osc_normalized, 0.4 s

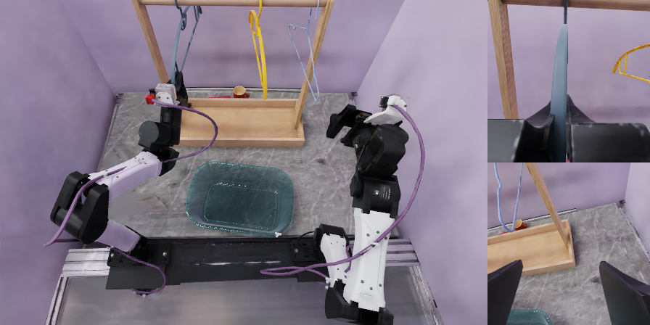R 253 -331 394, 99 -10 -11, -13 -97 -22, 87. L 409 135 416, 82 -11 57, -14 -99 1, 6. Camera -195 -33 940, 51 -2 -86, -3 -100 1

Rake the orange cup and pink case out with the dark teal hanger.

[0.000, 0.000, 0.000, 0.000, 0.000, 0.000, -1.00, -0.019, -0.018, 0.015, -0.003, -0.004, -0.011, 1.00]
